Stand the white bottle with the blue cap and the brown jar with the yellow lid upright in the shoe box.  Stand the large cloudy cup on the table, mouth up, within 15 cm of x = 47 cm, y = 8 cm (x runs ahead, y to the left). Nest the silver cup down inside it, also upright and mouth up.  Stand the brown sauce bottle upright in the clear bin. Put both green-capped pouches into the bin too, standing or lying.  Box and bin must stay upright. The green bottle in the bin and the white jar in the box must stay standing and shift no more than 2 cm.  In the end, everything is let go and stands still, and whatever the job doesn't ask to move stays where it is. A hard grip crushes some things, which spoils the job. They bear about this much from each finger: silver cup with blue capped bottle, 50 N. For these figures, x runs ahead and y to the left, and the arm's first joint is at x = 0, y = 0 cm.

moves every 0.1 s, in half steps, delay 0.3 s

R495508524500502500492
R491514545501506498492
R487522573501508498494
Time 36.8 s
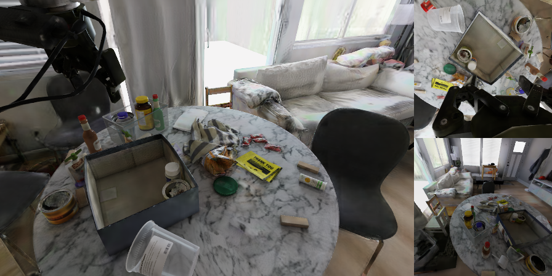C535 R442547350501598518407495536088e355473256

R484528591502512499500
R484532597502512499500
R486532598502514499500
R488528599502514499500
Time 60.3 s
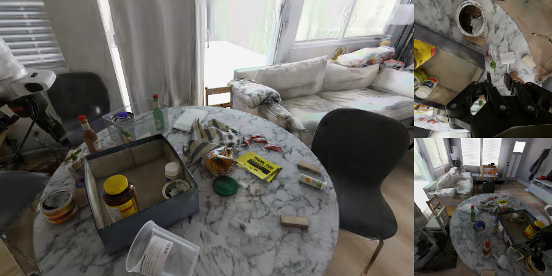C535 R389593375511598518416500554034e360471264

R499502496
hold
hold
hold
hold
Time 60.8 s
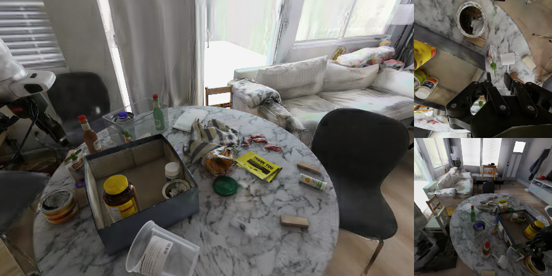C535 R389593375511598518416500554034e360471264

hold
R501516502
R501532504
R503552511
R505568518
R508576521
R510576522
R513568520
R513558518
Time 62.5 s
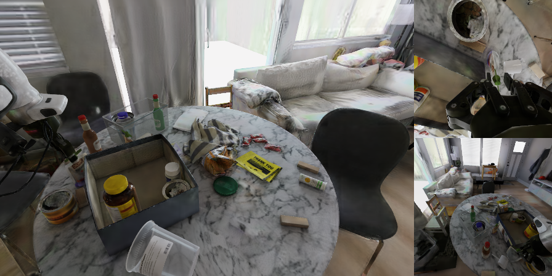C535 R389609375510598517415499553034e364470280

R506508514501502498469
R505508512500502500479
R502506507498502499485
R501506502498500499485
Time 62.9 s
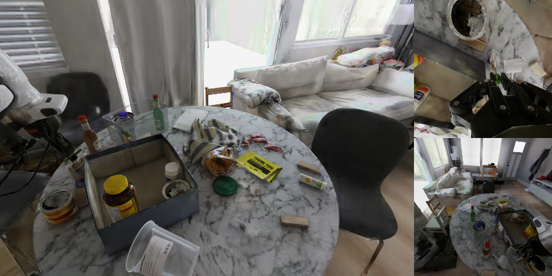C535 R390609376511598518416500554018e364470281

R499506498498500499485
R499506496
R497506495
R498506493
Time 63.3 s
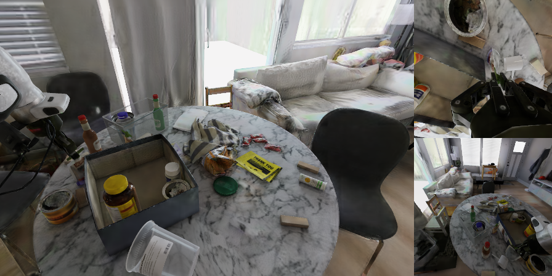C535 R390609378512598518416500554015e364470283

R498506493
R498480491
R497456489
R496412486
R496370486
R491334487
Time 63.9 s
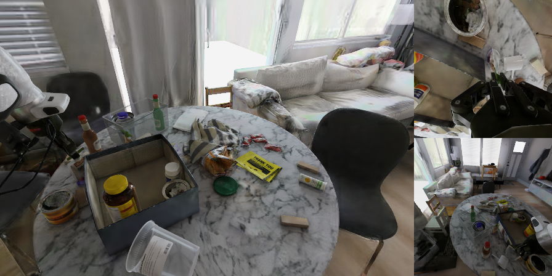C535 R390609378512598518416500554015e364470282

R486318485
R483362480503496505490
R481392478502496507490
R480418477500494508490
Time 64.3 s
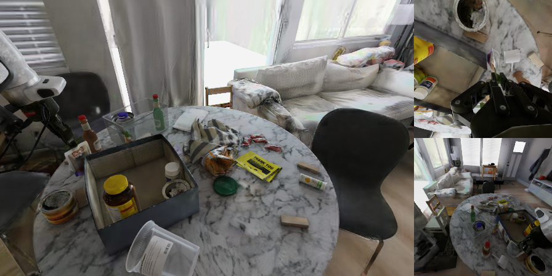C535 R392595379514598516417503556015e361470272

R481444480500494508490
R479462486500494508490
R479476486500494508490
R477484485500494508490
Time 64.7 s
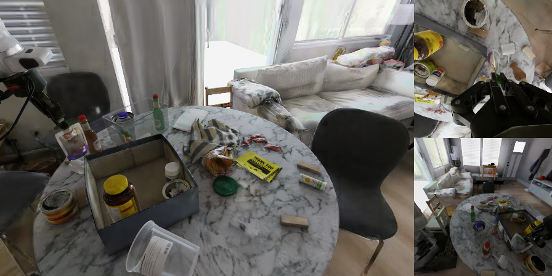C535 R392580378515597517417503556015e358471260

R479484486500494508490
R479484486500494508490
R483484487500496506490
R488488490
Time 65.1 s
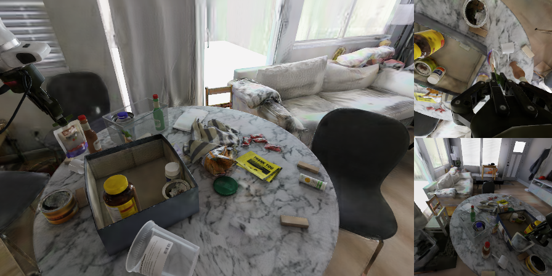C535 R392578378515597517417503556015e358472259

R493494494
R497500495
R499506498
R501508498
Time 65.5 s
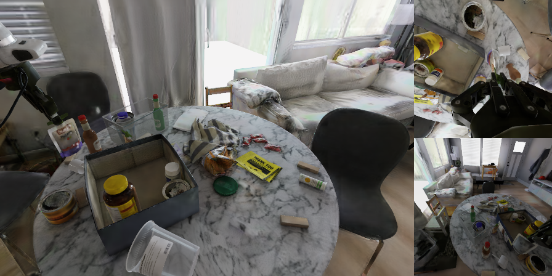C535 R390576377512598517416500554015e358472256

R501506498
R502504501
hold
R501500504
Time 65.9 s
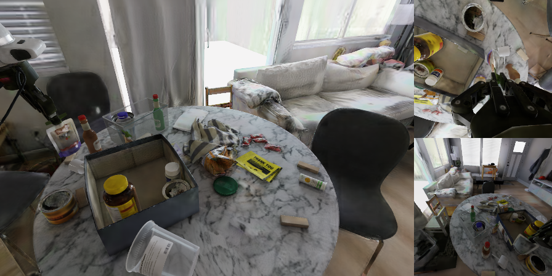C535 R390576376511598517416500554015e358473255

R503500505
R503500505
R503500505
R503500505
R503500505
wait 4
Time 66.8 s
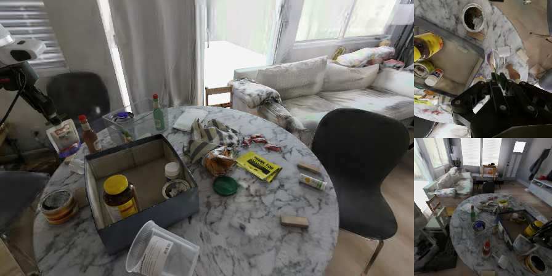C535 R390576376511598517416500554015e358473255

hold
R509500519500504500490
R518496539500508500490
R527492564498512499490
R534488585498514499490
R538488599496516499490
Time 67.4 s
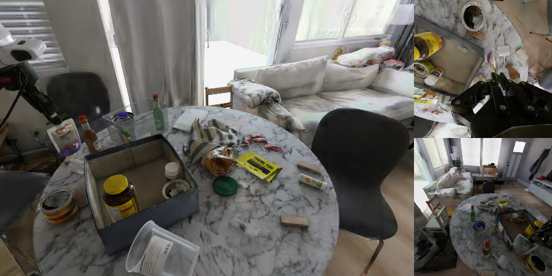C535 R390576377511598518416500554015e358472256

R538490605496516499490
R540490607496518499490
R538490605496516499490
R539490603494516498490
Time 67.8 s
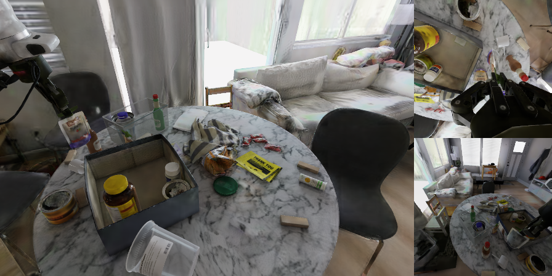C535 R394574387512598518420499560015e360471265

R537488600494518498490
R536488598492518498490
R536488598492518498490
R538488599492516498490
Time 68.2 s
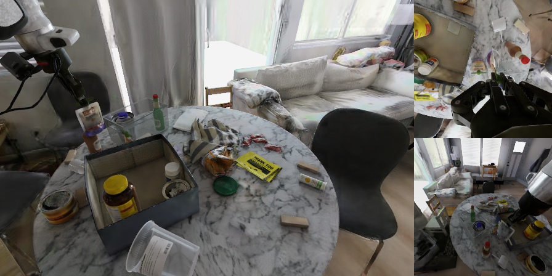C535 R400572401513597519425497566015e364470280

R538488597492516498490
R538490597491518495490
R538492597491518495490
R536494598492518498490
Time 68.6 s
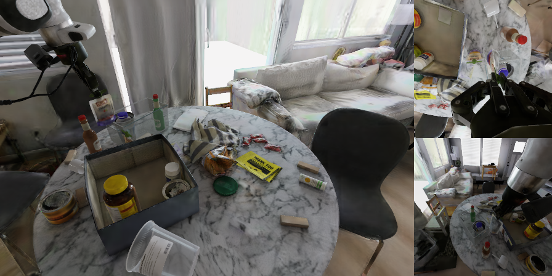C535 R405571415513598518430497572015e368472293

R537496600492518498490
R537498600492518498490
R540498599492518498490
R540500599493516496490
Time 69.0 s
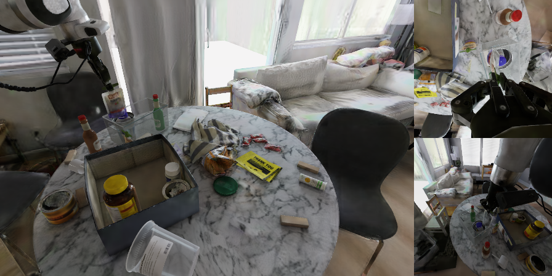C535 R411570429515598516436497577015e371476306

R542500600493516496490
R542500600495514496490
R540508597495518496490
R538518597495520496490
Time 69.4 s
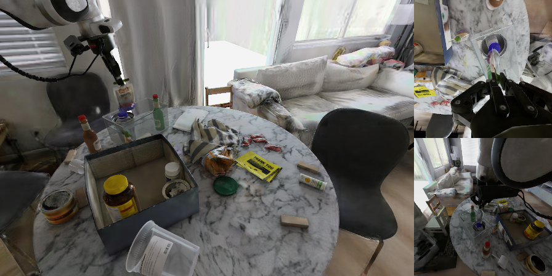C535 R416570442515598514443497582015e375484319

R526544574495518496490
R517566555495512496490
R508584531493508496490
R501588517495504496490
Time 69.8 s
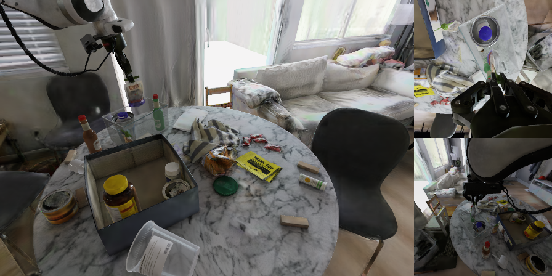C535 R422572455516598513449497586015e379494330

R499586512497502495490
R498586508498502493490
R497582503498502493490
R496574499498502493490
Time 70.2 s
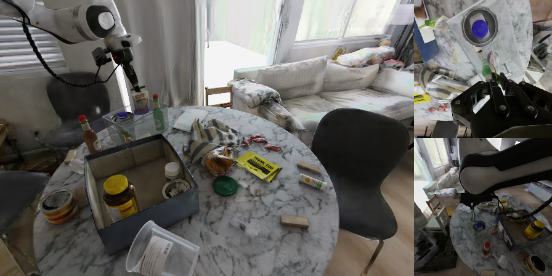C535 R423586459516598510452499588015e381502338

R495554496
R495542494
R493532494
R493526494
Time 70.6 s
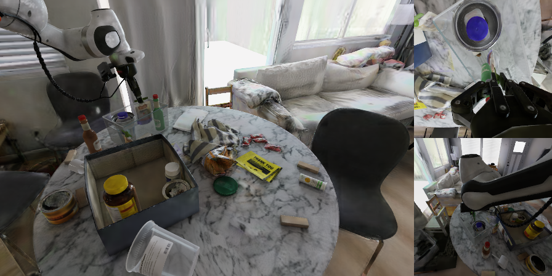C535 R424599460516598510452499588015e382507341

R493522494
R493520494
R494518492
R494516492
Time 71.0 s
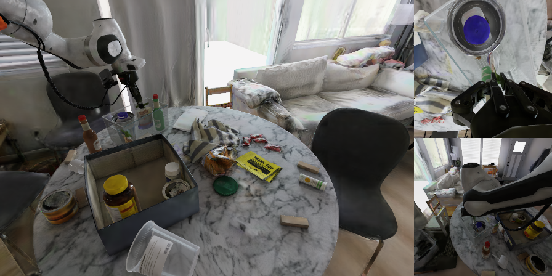C535 R424605460516598510453499588015e382509342

R494510492
R493510494
R492510493
R493508494
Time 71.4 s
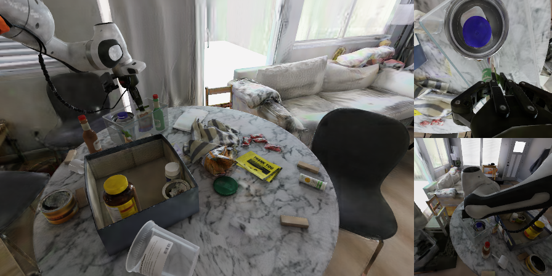C535 R424608460516598510453499588015e382509342

R493508494
R494508492
R494508492
R494508492
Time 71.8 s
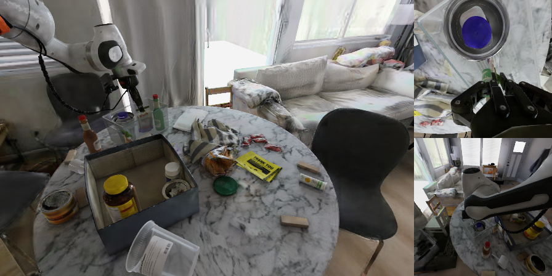C535 R424609460517598510453499588015e382509342

R494508492
R494508492
R494508492
R496508491
R496506491
R496506491
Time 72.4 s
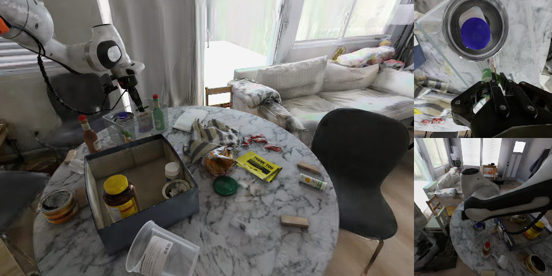C535 R423609460518598510453500588015e381509343

R496506491
R496506491498500501521
R496506491498500501521
R496506491498500501521
R497500495499500502512
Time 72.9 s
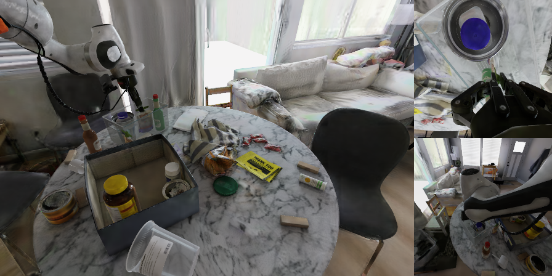C535 R423609460519598510453500588015e381509343

R499466498
R498436499
R497418489500508500500
R495410474498514499500
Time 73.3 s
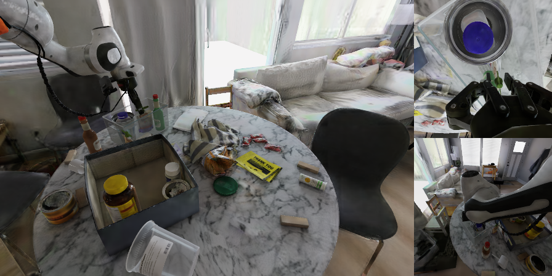C535 R423610459519598509453501588036e381509342

R493426454497530497500
R489446436495542494500
R485464416495548494500
R482476403495552494500
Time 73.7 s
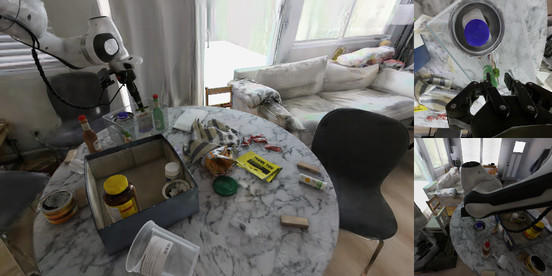C535 R424601459520597510457499590036e380505340

R481480392495552494510
R483482387495552494510
R482482389495552494507
R484482391495554494500
